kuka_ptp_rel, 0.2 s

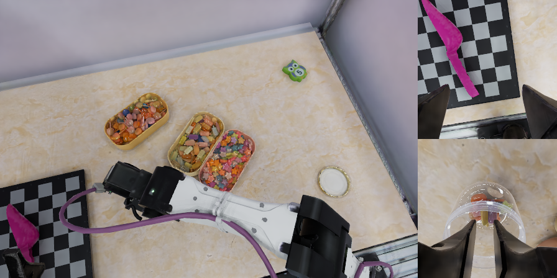R joints 55 127 107 -51 1 0, 274 84 51, 17 26 -95, 82 -57 -1, 20. L joints 25 51 59 -63 21 27, 200 349 197, 62 -11 -78, -16 -99 1, 85. Camera 152 0 740, 36 -10 -93, -24 -97 1

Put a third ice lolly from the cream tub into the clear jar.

R: PTP_REL {A1 0.08, A2 -0.40, A3 2.97, A4 -3.32, A5 0.04, A6 0.07}
R: GRIP(20.2)
L: GRIP(85.7)
